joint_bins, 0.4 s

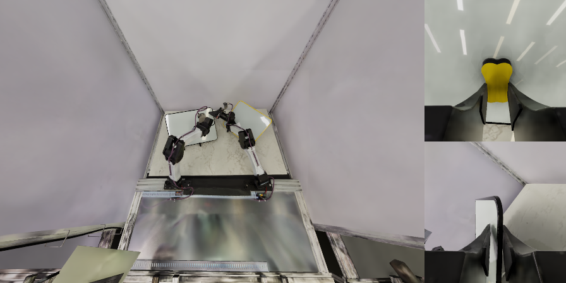R joints 20 160 123 54 -38 66, 593 55 158, 48 84 26, 59 -9 -80, 15. L joints -33 111 82 -23 -39 -33, 445 131 107, 74 28 -62, 29 -95 -7, 27. Camera -165 16 949, 50 2 -86, 1 -100 -2

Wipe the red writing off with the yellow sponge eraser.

128 128 128 128 128 128 25 124 135 139 121 127 124 0
